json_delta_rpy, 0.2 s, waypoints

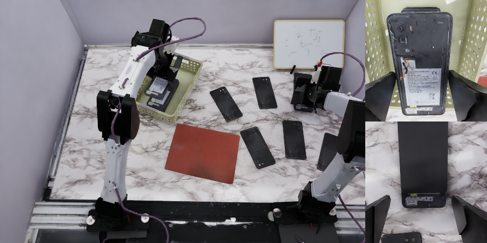R 416 -409 45, 65 -16 -74, -23 -97 1, 92. L 492 152 129, 38 -15 -91, -41 -91 -2, 75. Camera -155 76 940, 49 0 -87, -3 -100 -2

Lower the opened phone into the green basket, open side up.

{"right": {"position": {"x": 1.3, "y": -1.6, "z": 8.5}, "rotation": {"roll": -0.2, "pitch": -1.9, "yaw": 1.1}}, "left": {"position": {"x": 7.0, "y": 0.9, "z": 15.9}, "rotation": {"roll": -1.7, "pitch": -1.9, "yaw": -0.7}, "grip": 0.67}}
